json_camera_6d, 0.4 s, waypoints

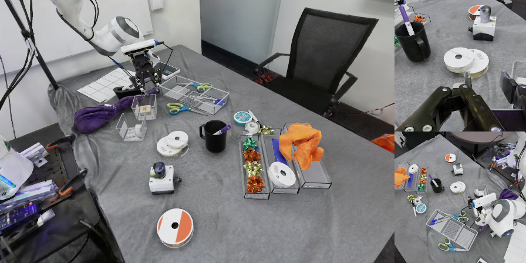R -183 -158 872, 35 88 -34, -94 32 -12, 42. Camera 621, -5 -73 -68
{"arm": {"position": [-0.183, -0.158, 0.872], "rotation": [-0.001, -0.360, -0.933, -0.939, 0.322, -0.123], "gripper": 0.042}}

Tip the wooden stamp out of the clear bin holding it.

{"arm": {"position": [-0.280, -0.176, 0.943], "rotation": [-0.098, -0.219, -0.971, -0.981, 0.186, 0.057], "gripper": 0.042}}
